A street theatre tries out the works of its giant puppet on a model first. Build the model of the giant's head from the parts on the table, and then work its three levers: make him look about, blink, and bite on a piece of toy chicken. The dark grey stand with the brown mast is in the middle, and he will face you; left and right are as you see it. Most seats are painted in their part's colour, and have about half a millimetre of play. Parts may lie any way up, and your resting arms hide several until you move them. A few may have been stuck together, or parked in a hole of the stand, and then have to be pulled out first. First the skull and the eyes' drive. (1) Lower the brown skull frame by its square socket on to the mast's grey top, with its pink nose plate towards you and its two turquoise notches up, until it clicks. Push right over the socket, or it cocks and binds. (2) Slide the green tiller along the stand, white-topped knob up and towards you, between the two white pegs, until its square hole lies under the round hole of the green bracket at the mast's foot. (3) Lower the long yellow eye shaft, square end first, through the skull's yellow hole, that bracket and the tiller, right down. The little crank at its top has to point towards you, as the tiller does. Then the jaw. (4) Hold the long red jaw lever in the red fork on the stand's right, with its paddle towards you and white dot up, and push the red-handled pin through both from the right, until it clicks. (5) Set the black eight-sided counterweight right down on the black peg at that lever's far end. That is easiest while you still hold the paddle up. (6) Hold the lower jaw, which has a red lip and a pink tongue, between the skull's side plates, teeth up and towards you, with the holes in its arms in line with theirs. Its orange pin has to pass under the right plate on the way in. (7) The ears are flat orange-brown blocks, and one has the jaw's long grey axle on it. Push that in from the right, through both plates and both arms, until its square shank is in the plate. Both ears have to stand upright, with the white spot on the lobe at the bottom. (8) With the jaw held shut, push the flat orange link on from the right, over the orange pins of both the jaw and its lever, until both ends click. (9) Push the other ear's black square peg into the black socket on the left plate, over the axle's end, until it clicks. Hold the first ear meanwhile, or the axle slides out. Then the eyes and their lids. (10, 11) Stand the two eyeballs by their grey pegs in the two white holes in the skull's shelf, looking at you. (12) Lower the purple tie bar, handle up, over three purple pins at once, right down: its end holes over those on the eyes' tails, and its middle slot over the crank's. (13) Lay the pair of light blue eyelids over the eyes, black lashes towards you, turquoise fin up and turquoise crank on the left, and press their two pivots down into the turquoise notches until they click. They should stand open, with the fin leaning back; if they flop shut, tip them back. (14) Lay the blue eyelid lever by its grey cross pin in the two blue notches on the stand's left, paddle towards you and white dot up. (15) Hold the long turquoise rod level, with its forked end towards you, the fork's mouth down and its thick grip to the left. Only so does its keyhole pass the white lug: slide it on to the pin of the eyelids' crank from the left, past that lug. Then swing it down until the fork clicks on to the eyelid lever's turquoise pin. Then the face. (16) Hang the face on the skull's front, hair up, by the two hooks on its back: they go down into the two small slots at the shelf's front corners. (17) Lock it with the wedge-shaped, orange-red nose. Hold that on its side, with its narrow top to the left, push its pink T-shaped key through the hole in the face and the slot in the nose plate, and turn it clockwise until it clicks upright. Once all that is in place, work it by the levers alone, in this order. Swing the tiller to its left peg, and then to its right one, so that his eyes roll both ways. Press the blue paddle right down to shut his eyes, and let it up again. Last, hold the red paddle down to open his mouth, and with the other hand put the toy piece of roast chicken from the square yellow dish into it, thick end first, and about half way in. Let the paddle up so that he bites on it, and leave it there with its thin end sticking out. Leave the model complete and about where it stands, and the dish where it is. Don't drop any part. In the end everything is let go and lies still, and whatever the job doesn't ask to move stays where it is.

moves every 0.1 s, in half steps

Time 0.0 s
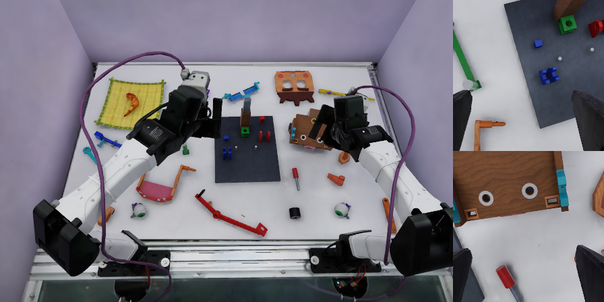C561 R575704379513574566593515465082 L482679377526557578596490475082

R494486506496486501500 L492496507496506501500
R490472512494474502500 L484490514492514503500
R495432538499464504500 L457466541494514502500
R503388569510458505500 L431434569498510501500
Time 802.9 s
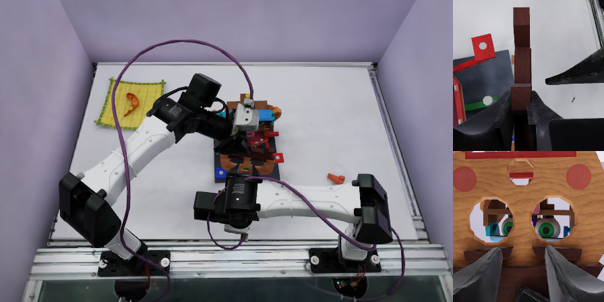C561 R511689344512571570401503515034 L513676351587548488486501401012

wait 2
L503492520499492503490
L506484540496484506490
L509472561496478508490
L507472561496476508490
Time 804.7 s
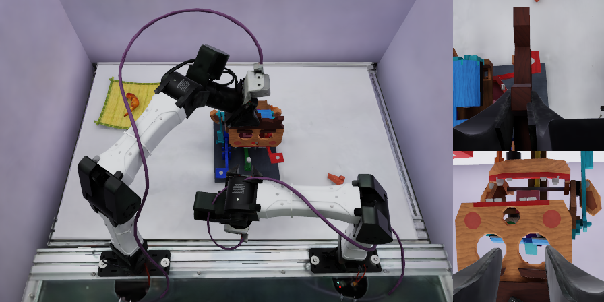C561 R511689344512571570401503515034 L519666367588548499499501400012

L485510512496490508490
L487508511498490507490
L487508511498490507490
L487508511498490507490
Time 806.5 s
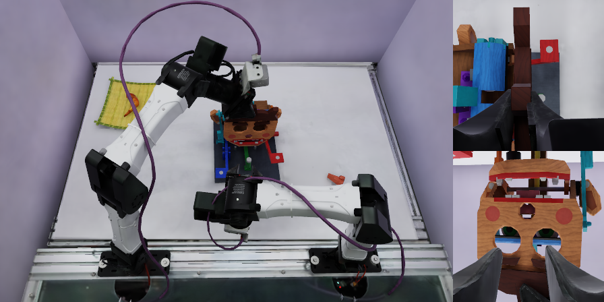C561 R511689344512571570401503515034 L516668375585553505506499400012

L503498508504506499490
L503496514503506497490
L504498516503504497490
L501500510503506497490
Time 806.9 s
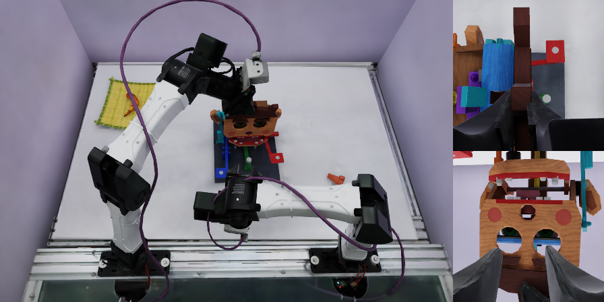C561 R511689344512571570401503515034 L516668377585553506507500400012

L503500501501506497490
L504498499503506497490
L504496499503506497490
L504498499503506497490
L504498499503506497490
L504498499503506497490
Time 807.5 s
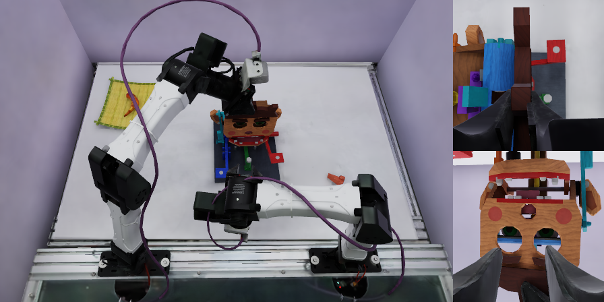C561 R511689344512571570401503515034 L516668377585553505506500400012

hold
hold
hold
hold
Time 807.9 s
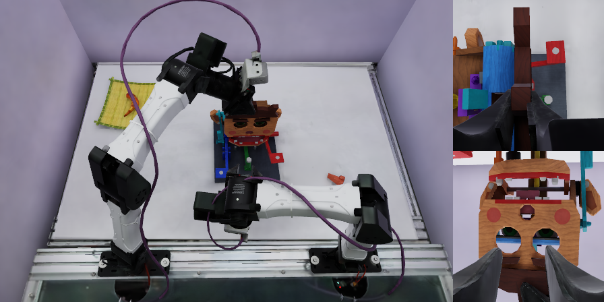C561 R511689344512571570401503515034 L516667377585552504504501400012

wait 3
L501500504
L501502504
L501506504
L499506503
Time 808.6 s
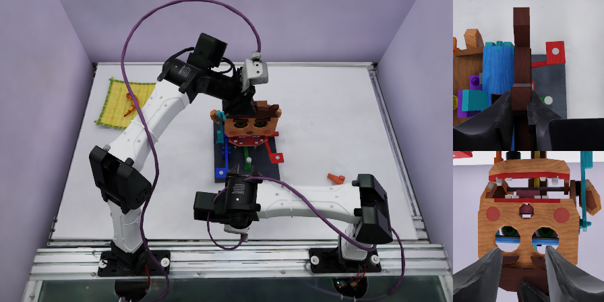C561 R511689344512571570401503515034 L517668377586552503503501400012

L499510503
L499514503
L499518503
L497518503
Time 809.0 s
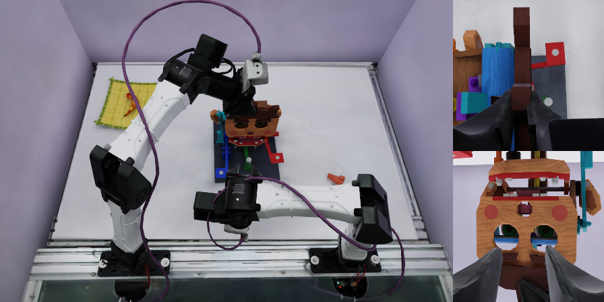C561 R511689344512571570401503515034 L517669377586551503503501400012

L496518501
L496518499
L500500500500500500490
hold
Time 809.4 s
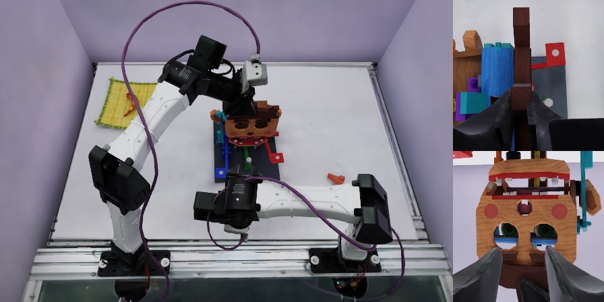C561 R511689344512571570401503515034 L517669377586550503503501400012

hold
hold
L497498499
L494494500501498504490
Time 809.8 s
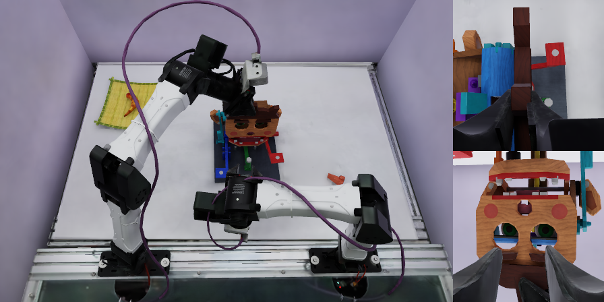C561 R511689344512570570401503515034 L517669377586551503503501400012

L496494499
L496496499
L494498500
L494498500
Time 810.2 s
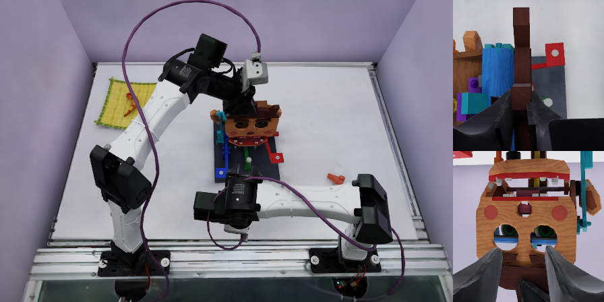C561 R511689344512570570401503515034 L517668377586551502503500400012

L496500499
L496498499
L496500499
L496500499
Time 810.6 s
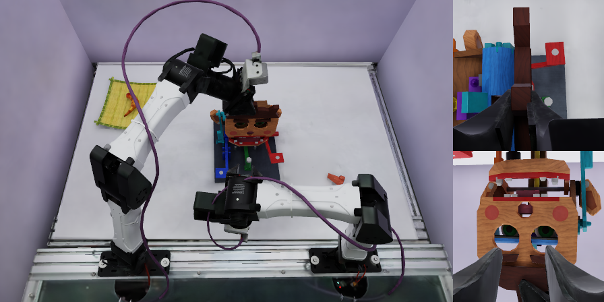C561 R511689344512570570401503515034 L517668377586551503503501400012

hold
hold
hold
hold
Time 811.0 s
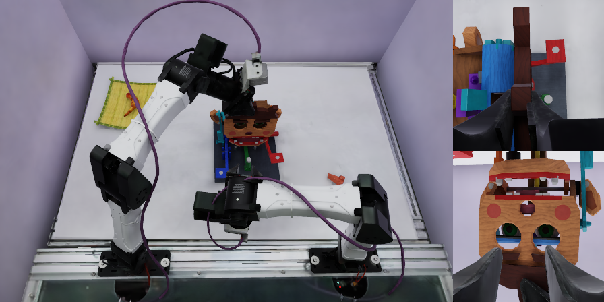C561 R511689344512570570401503515034 L517669377585552503503500400012

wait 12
L501500502
L501504502
L501506502
L501510502
L501514502
L501518504
L501524504
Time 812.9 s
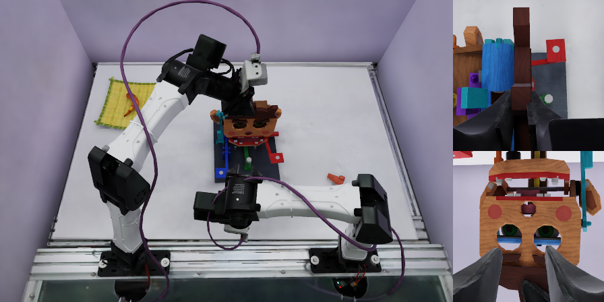C561 R511689344512570570401503515034 L516669377585552504504501400012

L501528504
L503526503
L503522503
L503522503
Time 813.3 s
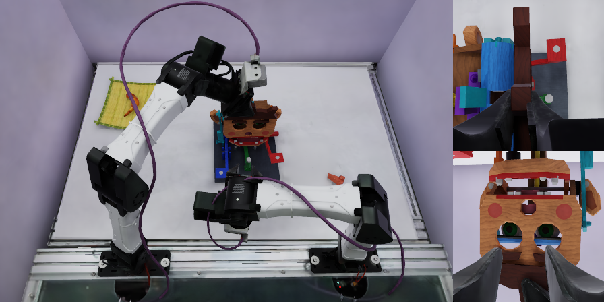C561 R511689344512570570401503515034 L516669377586552504504502400012

L504522505
L504522505
L504520505
L503518503
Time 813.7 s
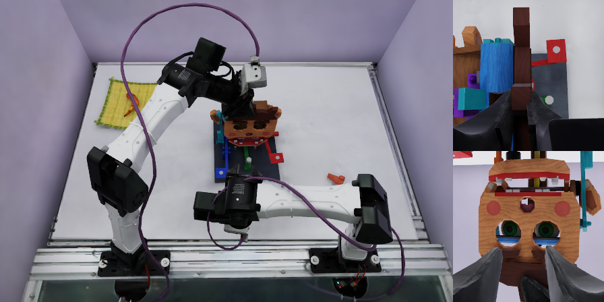C561 R511689344512570570401503515034 L516670377586551504503502400012

L500500500500500500490
L500500500
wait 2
L500502500
L501506502498500501490
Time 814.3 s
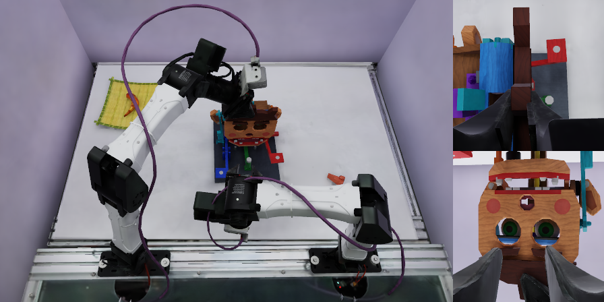C561 R511689344512570570401503515034 L516671377586551504503502400012

L501506502
hold
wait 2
L500502500498500501518
L500502500498500501518
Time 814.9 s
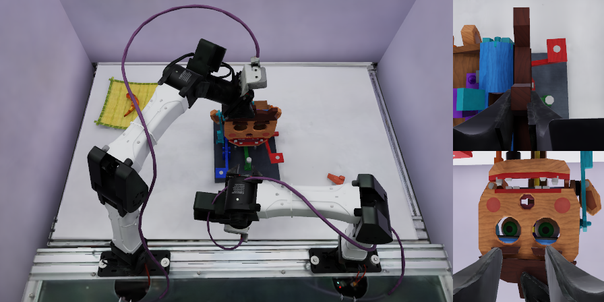C561 R511689344512570570401503515034 L516671377586551504504502400020

L502502499498500501517
L501504496
L500504494
L500504494
L500504494
L500504494
L500502494
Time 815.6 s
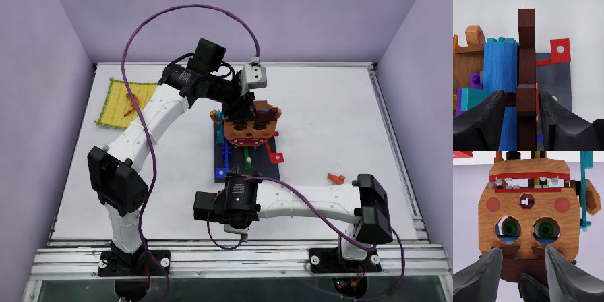C561 R511689344512570570401503515034 L517671378586551505504503400029

L500502494
L501502496
hold
L501496497
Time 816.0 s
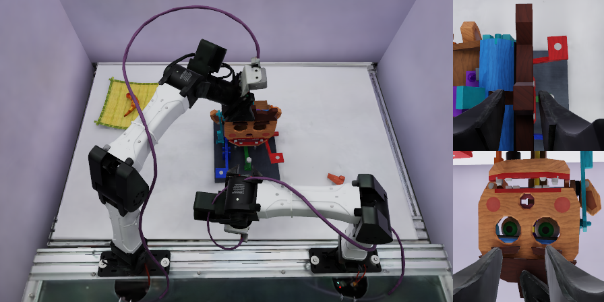C561 R511689344512570570401503515034 L516672377585552504504501400029

L502494499
L502492499
L502492499
L502496499
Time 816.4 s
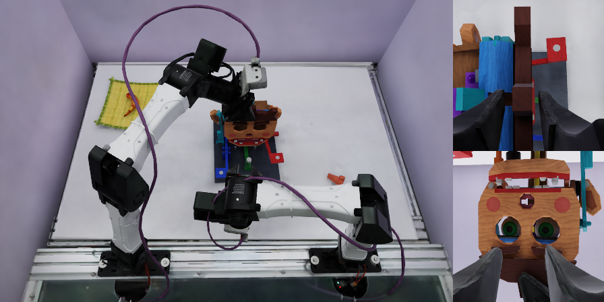C561 R511689344512570570401503515034 L516672377586552503503501400029

hold
hold
R513508512506518521500 L490490495498502501500
R524516525512534540500 L481482488493502505500
R568536541518558557500 L471470485493502505500
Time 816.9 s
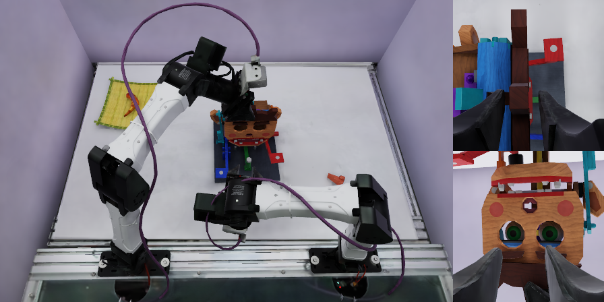C561 R512692345513570570402497520034 L516669376586552502503500400029

R605544556525574570500 L462466484491502505500
R635546558531586580500 L455460486487496505500
R642544551537588585500 L454454491482490504500
R640552535542588587500 L441460496463470505500
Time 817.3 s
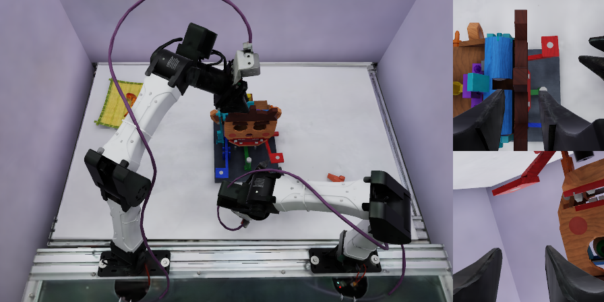C561 R531701352521567571417474549034 L512661376586551503504499400029

R637560525546586586500 L429472498445454507500
R636566513549584582500 L416482496425436505500
R635566505551584582500 L411484500415424505500
R635568490551580577500 L411484500410416503500
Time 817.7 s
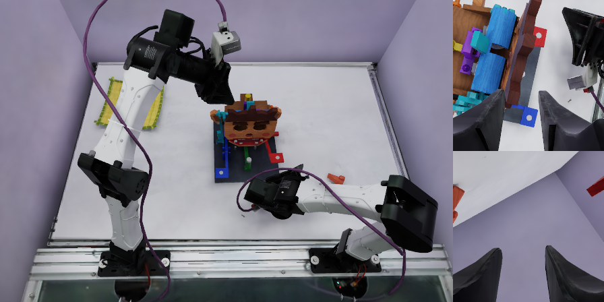C561 R557714353533561573459440569034 L500653377584553512531472409029

R634570482551576571500 L413480501411412500500
R622566473550568563500 L418486504411410496500
R611564471547564555500 L422490507411408494500
R580546475540550545500 L431500516414408491500
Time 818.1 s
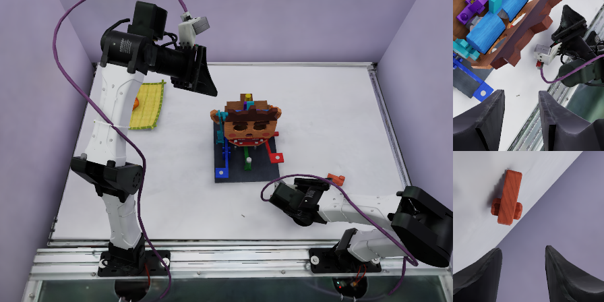C561 R578725347543556571495423564034 L488649378579557523559441445029

R557534482534538537500 L438500522418408489500
R527516492527524528500 L449522535418410489500
R513506500520516520500 L454538544418410489500
R504500505515512514500 L461570552415410488500
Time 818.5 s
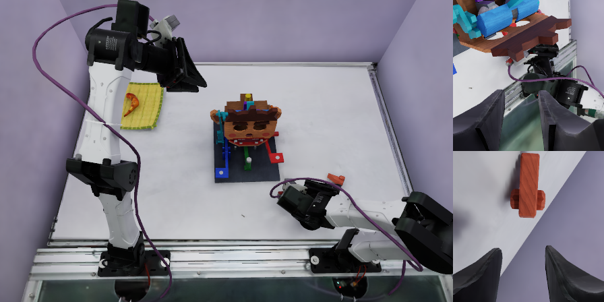C561 R583728345545555571509419557034 L482649382573561531566426488029

R504498505512510510500 L463598558411410489500
R505498502512508509500 L464614560416408490500
R505498502509506507500 L463606558425408491500
R505500502508506506500 L461610544432410495500
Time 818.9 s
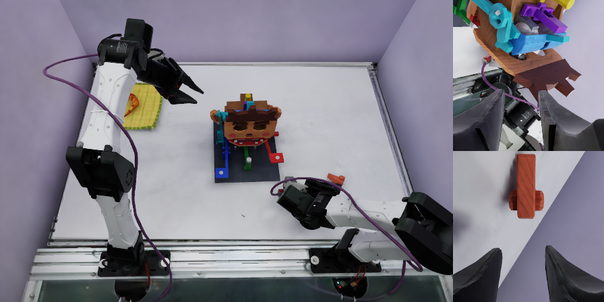C561 R583728345545554572513417554034 L478669389564573525553435554029

R504500501506504504500 L456614533435412498500
L454614519441418500500
L453608512446424503500
L460584506459440504500
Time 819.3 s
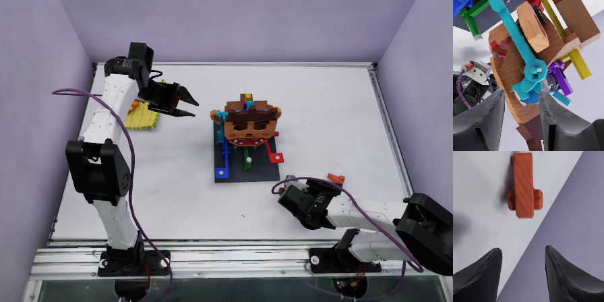C561 R583728345545553572515416552034 L474687390557580519528460587029

L465564502472452506500
L473534501486468507500
L478516499494478508500
L481504500500486506500
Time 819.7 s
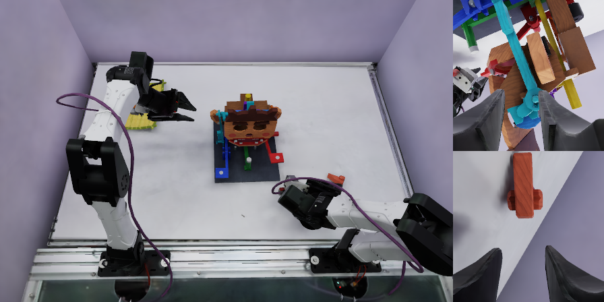C561 R583728345545553572515416552034 L472693391554582519515468594029

L482504498501490508500
L483504493501492508500
L482506492501492508500
L485506493500494506500
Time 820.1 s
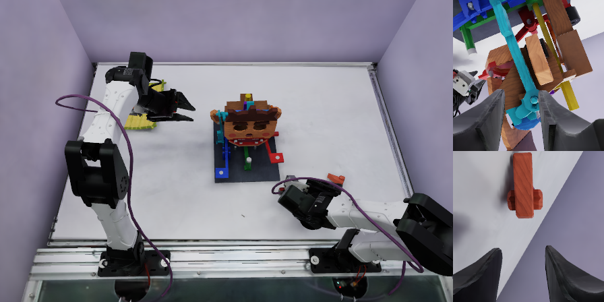C561 R583728345545553572515416552034 L471693390552583520514468594029

L488504496499496504500
L494504502
L498506501
L502506499
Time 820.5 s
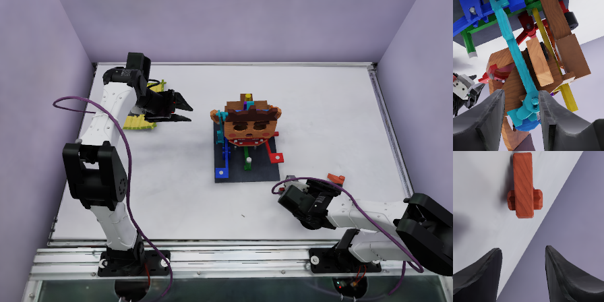C561 R583728345545553572515416552034 L470693390551583522512468594029

L502504499
L502504499
L502504499
L502504499
L502504499
L502504499
L502504499
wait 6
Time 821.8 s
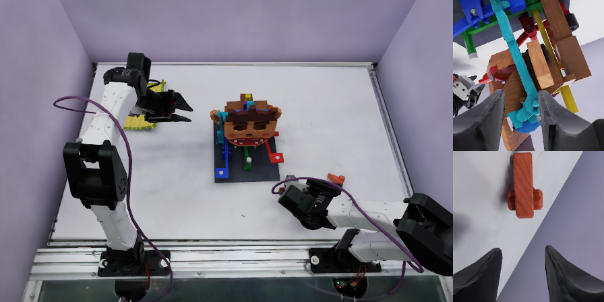C561 R583728345545553572515416552034 L470693390551584521513468594029

hold
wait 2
R499506520500494500500
R498512537502488499500
R496514537503490501500
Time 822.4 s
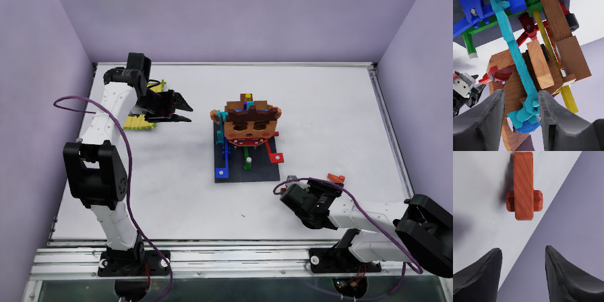C561 R585729346546552572513416553034 L470693390551584521513469594029

R495514540504490505500
R489514540505492509500
R493514532503494509500
R495516527501496508500
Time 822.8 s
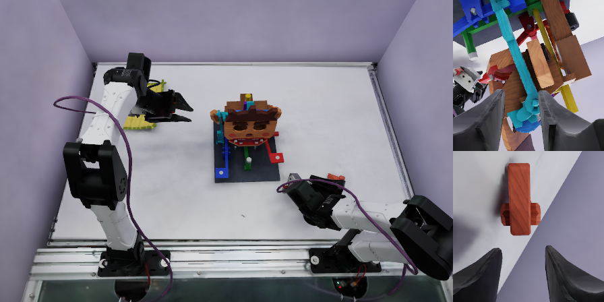C561 R587731350546551573511415552034 L470693390551583521513469594029

R494514524500496506500
R499518520498498507500
R497516516498498505500
R495516517500496506500
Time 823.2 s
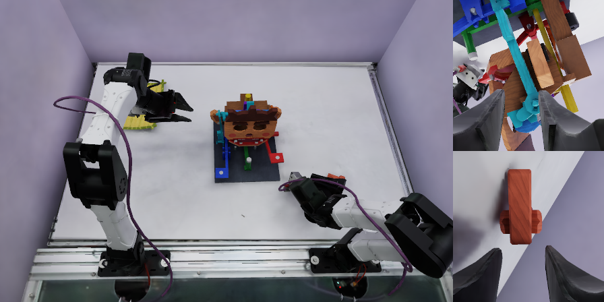C561 R589732351547551572510416553034 L470693390551583521513469594029

R492514520501496508500
R495516517501496508500
R495514517501498508500
R491512516501498508500
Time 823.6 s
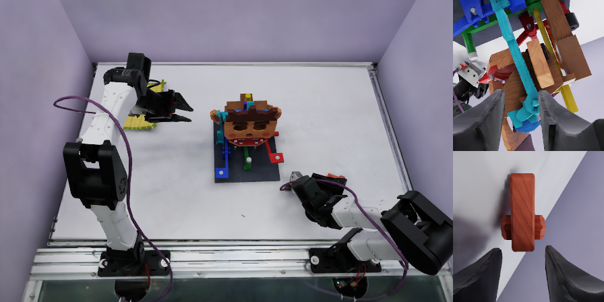C561 R590734352547551572510416553034 L470693390551583521513469594029

R490510514501498508500
R488506513501496508500
R487504511503496509500
R487506511503496509500
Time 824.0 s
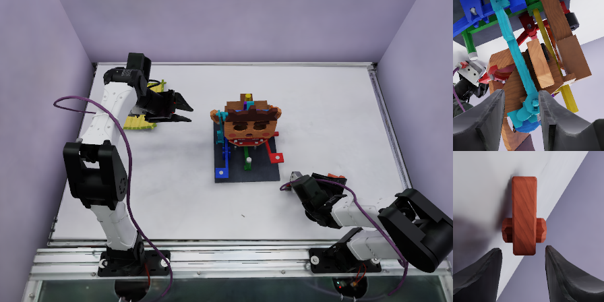C561 R590734353547551572510416554034 L470693390551583521513469594029

R487506511503498509500
R488504508501498508500
R493504505
R495502504
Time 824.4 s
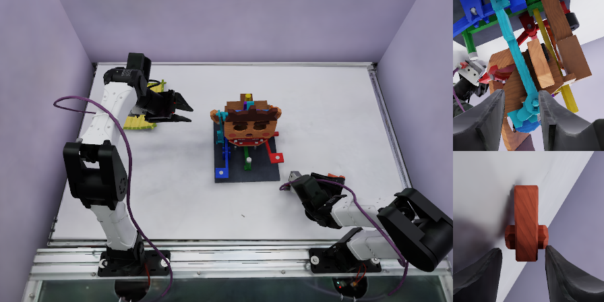C561 R589735353544553573512416554034 L470693390551583521513469594029

R497498503
R497498503
R499496503
R499496503
R499496503
R499496503
R499496503
R499496503
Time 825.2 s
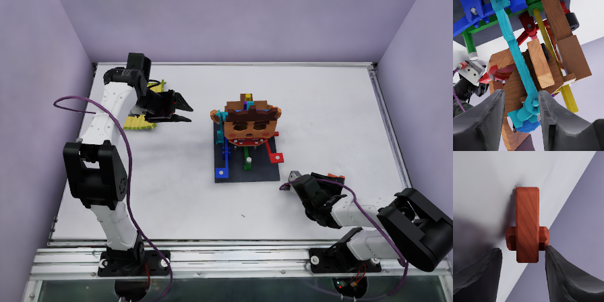C561 R589735354544553573512417554034 L470693390551583521513469594029

R499496503
hold
hold
hold
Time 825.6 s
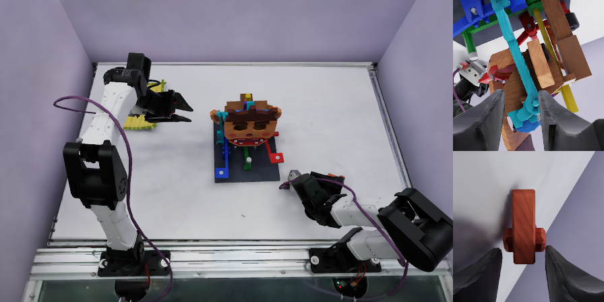C561 R589735354544553573512416553034 L470693390551583521513469594029

hold
hold
R500500500502500499466
R500500500502500499466
